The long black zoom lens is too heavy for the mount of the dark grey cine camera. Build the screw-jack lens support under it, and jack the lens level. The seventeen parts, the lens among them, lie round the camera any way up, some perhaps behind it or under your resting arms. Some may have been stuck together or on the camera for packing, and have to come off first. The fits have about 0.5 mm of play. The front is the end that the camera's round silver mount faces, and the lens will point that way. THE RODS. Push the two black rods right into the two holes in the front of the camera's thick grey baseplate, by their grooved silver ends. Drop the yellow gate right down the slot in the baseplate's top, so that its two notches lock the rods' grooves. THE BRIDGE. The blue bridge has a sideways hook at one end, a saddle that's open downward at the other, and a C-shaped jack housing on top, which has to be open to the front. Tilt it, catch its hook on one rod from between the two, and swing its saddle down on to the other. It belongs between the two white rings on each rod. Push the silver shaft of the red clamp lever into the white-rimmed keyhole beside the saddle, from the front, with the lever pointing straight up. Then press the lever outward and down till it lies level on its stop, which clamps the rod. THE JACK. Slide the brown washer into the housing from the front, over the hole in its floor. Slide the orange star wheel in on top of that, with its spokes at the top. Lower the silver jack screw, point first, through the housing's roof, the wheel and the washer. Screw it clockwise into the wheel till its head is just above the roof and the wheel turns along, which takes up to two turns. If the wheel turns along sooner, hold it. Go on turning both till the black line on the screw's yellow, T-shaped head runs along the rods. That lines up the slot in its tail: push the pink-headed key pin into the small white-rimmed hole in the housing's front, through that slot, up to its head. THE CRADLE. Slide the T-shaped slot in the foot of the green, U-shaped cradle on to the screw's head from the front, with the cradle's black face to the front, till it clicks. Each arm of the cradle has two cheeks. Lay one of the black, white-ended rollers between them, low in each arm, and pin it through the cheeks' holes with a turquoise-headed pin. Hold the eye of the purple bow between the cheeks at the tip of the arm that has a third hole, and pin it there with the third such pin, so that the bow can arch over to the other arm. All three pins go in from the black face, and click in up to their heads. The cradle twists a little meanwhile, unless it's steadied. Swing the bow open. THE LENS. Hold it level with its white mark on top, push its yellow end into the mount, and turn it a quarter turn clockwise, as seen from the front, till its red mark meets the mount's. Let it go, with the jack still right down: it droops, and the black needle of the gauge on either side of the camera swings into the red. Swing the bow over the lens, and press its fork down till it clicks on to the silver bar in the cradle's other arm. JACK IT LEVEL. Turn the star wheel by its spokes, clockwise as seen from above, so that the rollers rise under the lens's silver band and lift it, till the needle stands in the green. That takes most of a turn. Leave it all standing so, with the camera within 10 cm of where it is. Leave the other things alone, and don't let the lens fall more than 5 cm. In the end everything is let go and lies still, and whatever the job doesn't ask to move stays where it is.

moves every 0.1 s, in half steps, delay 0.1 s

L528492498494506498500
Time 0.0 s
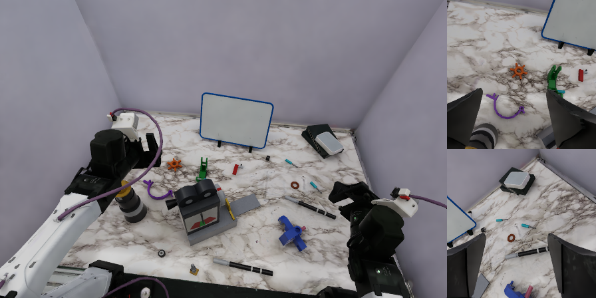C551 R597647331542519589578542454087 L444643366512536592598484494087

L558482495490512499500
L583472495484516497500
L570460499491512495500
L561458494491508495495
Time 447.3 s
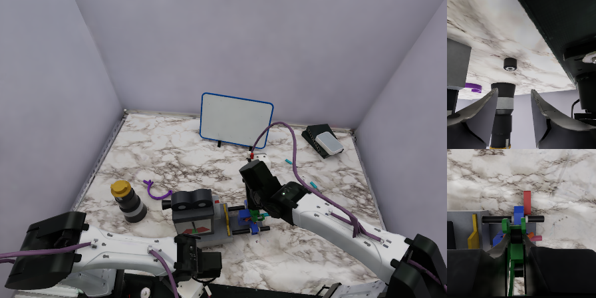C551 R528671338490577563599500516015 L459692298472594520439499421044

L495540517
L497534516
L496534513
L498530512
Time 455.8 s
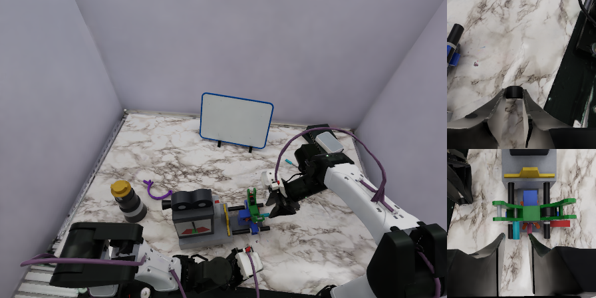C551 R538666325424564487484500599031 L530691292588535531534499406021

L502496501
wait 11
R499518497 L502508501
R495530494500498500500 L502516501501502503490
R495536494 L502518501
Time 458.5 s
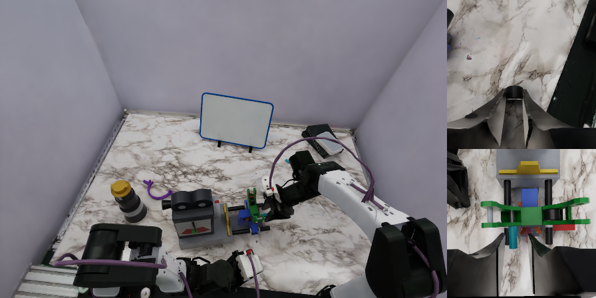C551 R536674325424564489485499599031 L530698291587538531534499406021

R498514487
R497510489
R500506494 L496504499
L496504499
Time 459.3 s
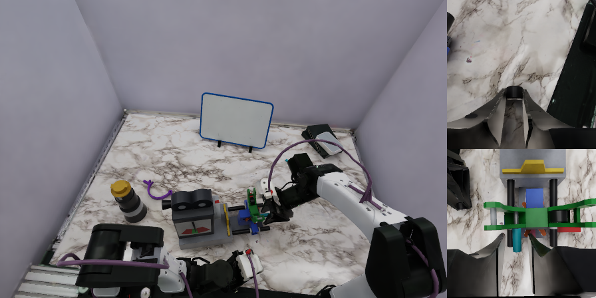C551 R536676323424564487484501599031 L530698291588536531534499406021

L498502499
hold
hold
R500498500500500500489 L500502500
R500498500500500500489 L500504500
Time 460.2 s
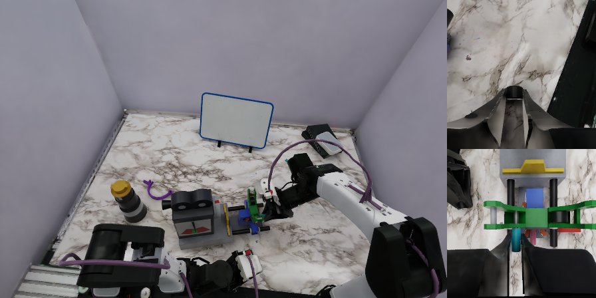C551 R536676323424564487484501599011 L530699291588537531534499406021

R500498500500500500490
R500498500500500500490
hold
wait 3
R505500504500496500490
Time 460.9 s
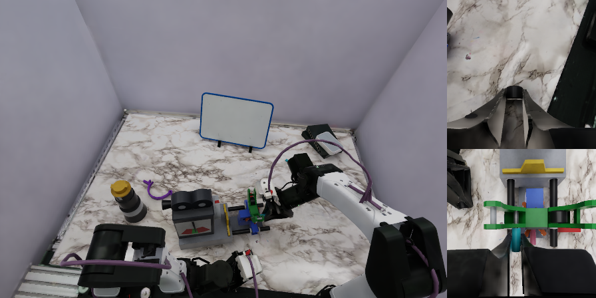C551 R536676323424564487484501599011 L530699291588537531534499406021

R511500505501494498490
R512502508501492498490
R514502509501490496490
R520502508501490496490
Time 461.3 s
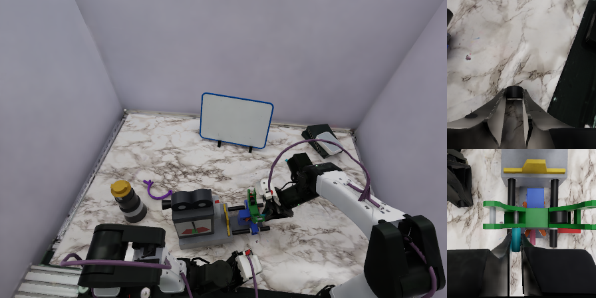C551 R536676323425564484481501598011 L530698291588537531534499406021

R520502508502492494490
R524502510502492494490
R526504510502492494490
R526504510502494494490
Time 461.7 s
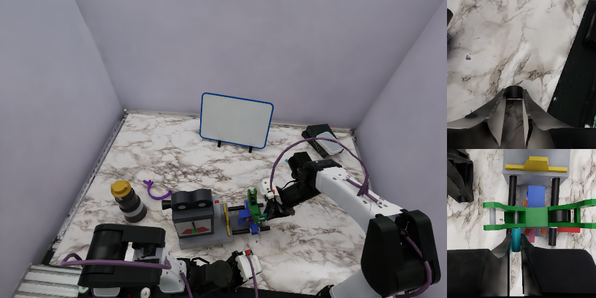C551 R538676324426565482477501597011 L530698291588537531534499406021

R528504511
R527502508501496496490
R526500510
R527500508500498500490
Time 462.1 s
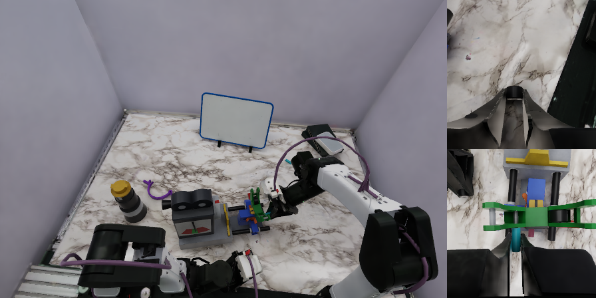C551 R541676325426565481476501597011 L530698291588537531534499406021

R525500508
R523498507
R521496507
R519494506499496502490
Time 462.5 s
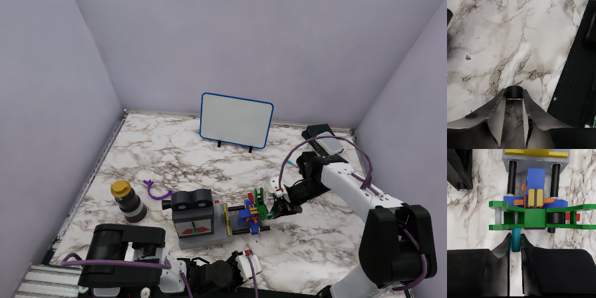C551 R544677326426565482476500597011 L530698291588537531534499406021

R518494503
R514496502
R509496499
R504494499
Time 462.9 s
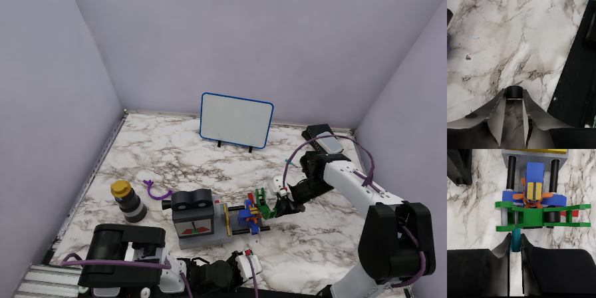C551 R546677326426565482475500597011 L530698291588537531534499406021

R504494499
R504494501
R503496499
R503496499
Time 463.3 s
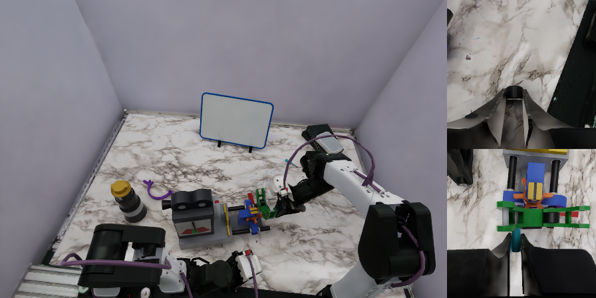C551 R546676327426565481475500597011 L530698291588537531534499406021

hold
hold
hold
hold
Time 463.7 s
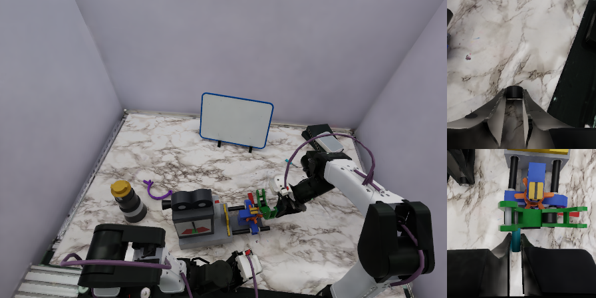C551 R546676326426564480475501597011 L530698291588537531534499406021

hold
R497502501503502503490 L500502500500500500520
R496502501506504502490 L500500500500500500520
R492504500508506502490 L487480496500500500518
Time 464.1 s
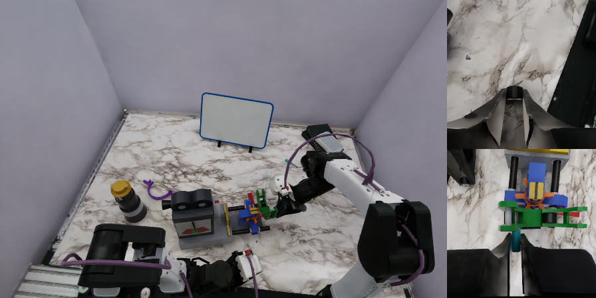C551 R546676326426564480475501597011 L530699291588537531534499406039

R490504497511508504490 L473456492
R489502496513508504490 L466430494
R487498500515508505490 L470404495500500500500
R486494504515508507490 L477416499
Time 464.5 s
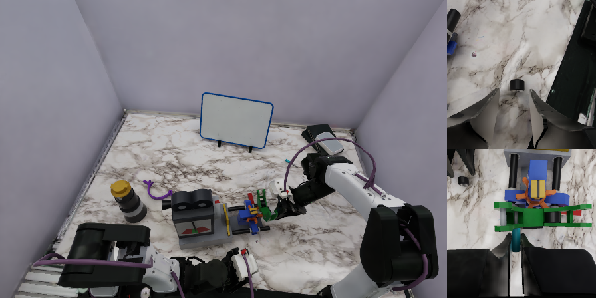C551 R547677325426565484477498597011 L527690291589534531533498406040

R488498505515508507490 L479432508498502512500
R486498504516506509490 L484440516498502518500
R486498504516506509490 L494438519498502518500
R485496502518504510490 L499418525498502512500
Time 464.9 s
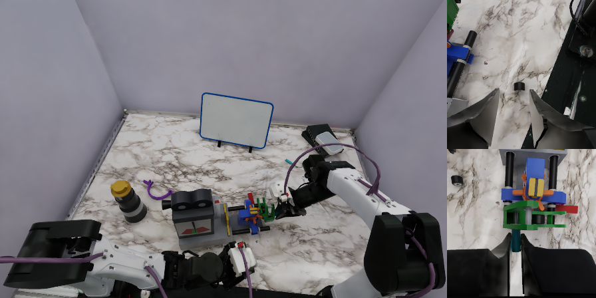C551 R547678326425566489480493598011 L525678292588536530533498406040

R485498502520504510490 L497416524498504512500
R485496502520504510490 L493424523498504514500
R484498503520504510490 L493418523498506514500
R484498505520502510490 L492414520498506512500
